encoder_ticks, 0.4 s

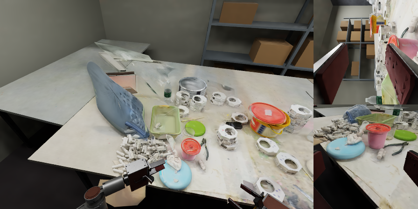R joints 61 -62 -86 -99 120 34 -103, 315 -345 157, 77 58 -25, 60 -80 1, 84. L joints -85 -83 139 -91 67 -17 23, 420 -27 202, 43 -90 -1, -1 1 -100, 36. Torso joints 112. Base. Camera 57 -1 838, 78 0 -62, 1 -100 1
2738,1338,1067,917,3410,2440,871,84,1082,1099,3630,1010,2810,1860,2314,36,112,0,0,2048

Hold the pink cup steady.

2738,1338,1067,917,3410,2440,872,84,1082,1099,3630,1010,2810,1860,2314,35,112,19,0,2056
